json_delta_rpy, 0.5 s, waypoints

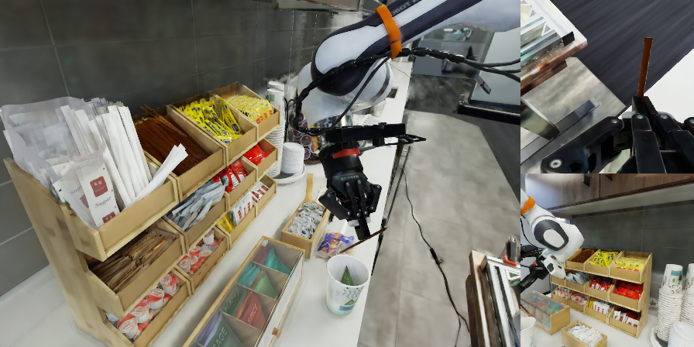R 389 158 232, -54 47 -70, 64 77 2, 5. Camera 362 608 571, 42 -77 -48, -87 -49 3

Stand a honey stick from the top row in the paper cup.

{"arm": {"position": {"x": -5.2, "y": 5.5, "z": -1.5}, "rotation": {"roll": 5.7, "pitch": 7.8, "yaw": -3.6}, "grip": 0.00}}
